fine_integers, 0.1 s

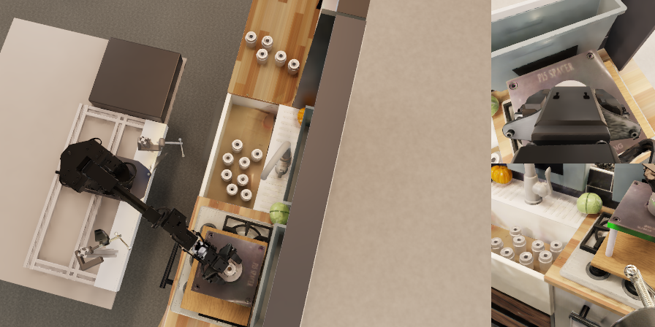R 364 -154 169, 57 -26 -78, -41 -91 0, 49. Camera 399 -114 1241, -5 20 -98, 97 24 0
36397,-15406,16866,27709,-5946,9775,4879

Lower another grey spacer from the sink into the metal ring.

36401,-15399,16990,27639,-5930,9857,812
